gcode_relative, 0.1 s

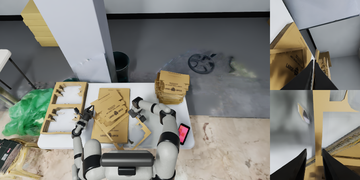R 441 -21 61, 15 3 -99, -66 75 -7, 30. L 470 311 157, 94 -32 -8, -1 -29 96, 3. Camera -81 -35 1260, 53 1 -85, -1 -100 -1

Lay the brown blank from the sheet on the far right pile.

T1 G91 G1 X-1.5 Y-1.3 Z4.2 A0.8 B1.3 C-3.2 S29.8
T2 G91 G1 X0.0 Y0.0 Z0.0 A0.0 B0.0 C0.0 S0.0
